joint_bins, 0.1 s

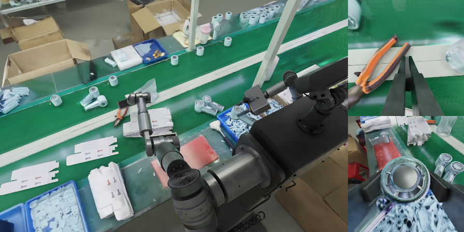R joints 113 -73 -94 -116 64 98 -29, 348 -144 209, 26 72 -64, 91 -41 -8, 58. L joints -135 -97 106 -42 3 52 -17, 807 335 58, 59 -3 -81, -6 -100 0, 0. Camera -120 513 1137, 52 -29 -80, -48 -88 0

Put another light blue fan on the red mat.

134 116 111 142 112 118 143 56 128 128 128 128 128 128 128 0
